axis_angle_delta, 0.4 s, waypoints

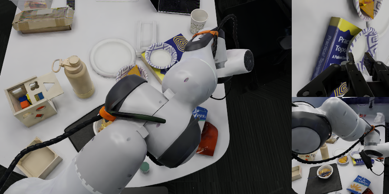R 622 -373 148, 42 52 -74, 39 64 67, 24. Camera 12 -212 1087, 45 -1 -90, -2 -100 0

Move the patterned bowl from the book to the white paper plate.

position: 2.3 -2.7 -1.2; rotation: 0.79 0.01 -0.61 7.9
